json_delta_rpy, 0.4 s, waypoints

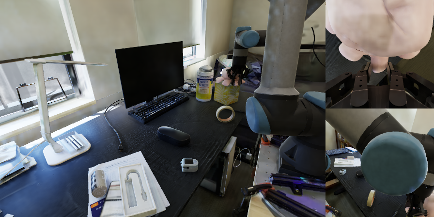R 321 -429 164, -1 2 -100, -82 -58 0, 30. Camera 157 626 489, 50 -75 -44, -84 -54 -5

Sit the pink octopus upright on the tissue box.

{"arm": {"position": {"x": 10.8, "y": -1.9, "z": -8.3}, "rotation": {"roll": -0.3, "pitch": -0.1, "yaw": 0.8}, "grip": 0.05}}
